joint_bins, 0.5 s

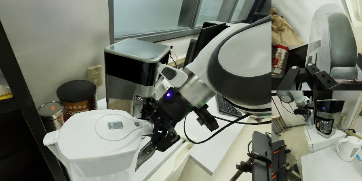R joints 23 10 8 -132 62 169 -77, 551 301 329, 36 44 -82, -77 64 1, 72. Camera 430 525 650, 46 -70 -55, -80 -59 7

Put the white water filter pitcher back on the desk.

129 128 127 128 128 129 128 94
